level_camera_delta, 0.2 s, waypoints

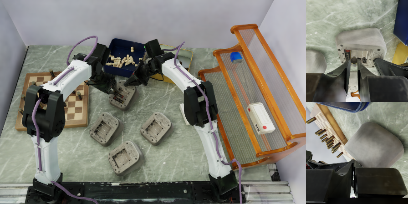R -72 888 627, -71 69 10, 62 69 -37, 0. L -130 885 583, 12 96 26, 47 -29 83, 14. Camera 968, 4 86 51, 100 -5 0

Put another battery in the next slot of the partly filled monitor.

R515525495498501496500 L501508503500501500486
